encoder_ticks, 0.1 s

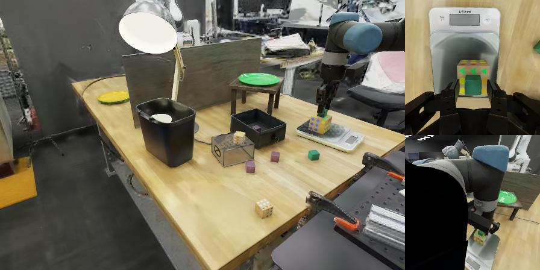R joints -222 -62 107 -135 -90 132, 520 -288 116, 0 0 -100, -11 99 0, 41. Camera 136 555 466, 69 -53 -48, -62 -79 -2
-478,1345,3261,515,1025,3546,41

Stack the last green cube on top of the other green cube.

-471,1279,3265,577,1025,3476,54
